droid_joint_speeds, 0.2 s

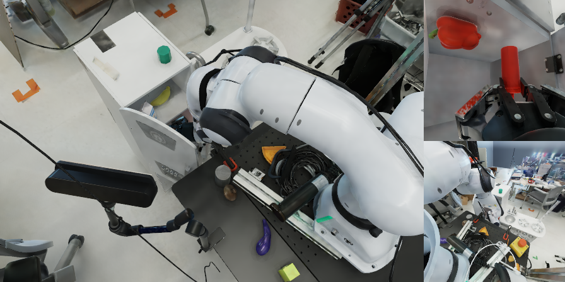R joints 24 90 -12 -82 155 120 -163, 614 214 106, 66 59 -47, -66 75 1, 33. Camera 20 368 1212, 37 -24 -90, -57 -82 -2

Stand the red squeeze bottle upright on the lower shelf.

[0.02, 0.19, -0.01, 0.32, 0.28, 0.14, -0.03, 1.00]
